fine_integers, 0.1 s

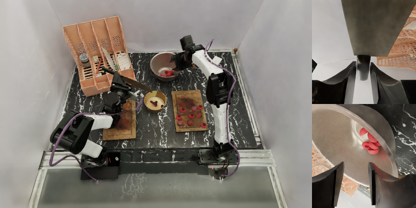R 528 -107 124, 46 20 -86, -81 -31 -50, 42. L 379 209 230, 99 -16 4, 9 31 -95, 22. Camera -203 23 971, 48 -1 -88, -4 -100 -1
52790,-10697,12371,-22084,15031,-3866,4171,37883,20856,22975,-8478,13991,-11050,2159

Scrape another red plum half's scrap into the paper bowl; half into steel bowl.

53545,-10611,13153,-21818,14646,-4167,4262,37884,20848,22971,-8475,13995,-11053,0
